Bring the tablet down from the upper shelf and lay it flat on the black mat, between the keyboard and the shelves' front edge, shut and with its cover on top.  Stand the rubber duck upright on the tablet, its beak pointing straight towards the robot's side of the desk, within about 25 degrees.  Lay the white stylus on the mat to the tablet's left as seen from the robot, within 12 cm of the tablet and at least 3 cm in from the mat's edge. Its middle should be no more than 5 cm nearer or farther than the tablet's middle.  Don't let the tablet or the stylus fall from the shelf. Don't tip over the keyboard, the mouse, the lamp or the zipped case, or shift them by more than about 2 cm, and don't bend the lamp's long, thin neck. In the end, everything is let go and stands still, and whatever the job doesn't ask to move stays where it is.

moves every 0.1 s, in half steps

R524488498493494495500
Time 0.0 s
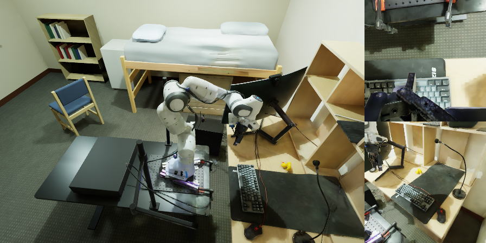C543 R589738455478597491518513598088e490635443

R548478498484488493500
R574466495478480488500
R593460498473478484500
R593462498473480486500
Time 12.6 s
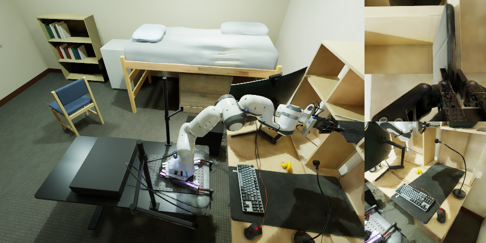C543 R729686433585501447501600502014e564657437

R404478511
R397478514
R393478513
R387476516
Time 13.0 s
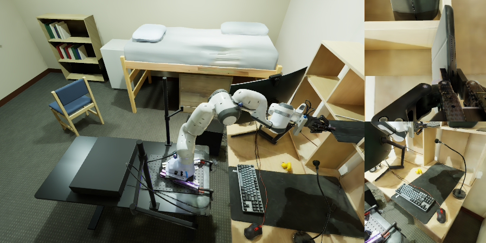C543 R716686434584502446500600503014e554648438

R411476515497496496490
R410474518497496496490
R408474520497496496490
R400472521497496496490
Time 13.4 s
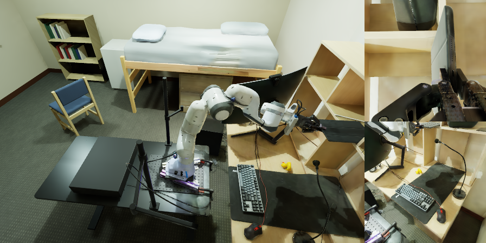C543 R704687435584502446499600503014e544642439

R421472522497496496490
R415470525497496494490
R411468528497496494490
R404466533497496494490
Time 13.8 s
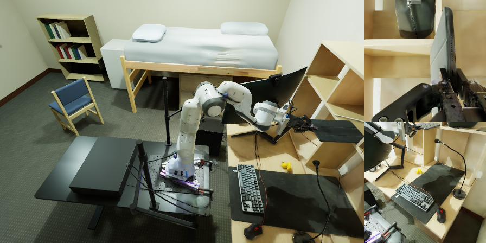C543 R692687435584502445499600503014e533638441

R424466531497494494490
R422474532497494494490
R418484532497494496490
R412492534497494496490
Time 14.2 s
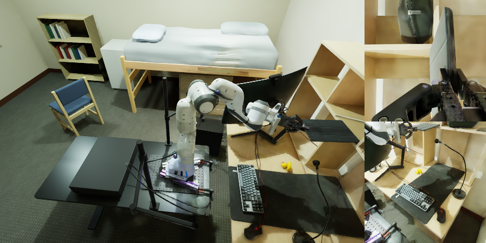C543 R680688436584502445499600502014e524635442

R426518531498494500490
R442544526499494504490
R461552523498494502490
R485542519498494500490
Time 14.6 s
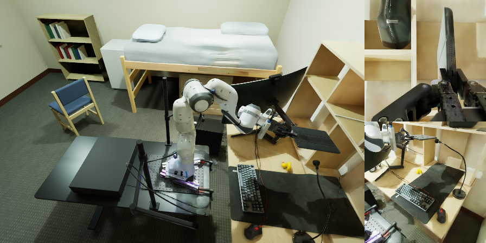C543 R669703435583510445491599504015e519634443

R503528520495494497490
R518524519495492495490
R528498523494492491490
R532502523494490491490
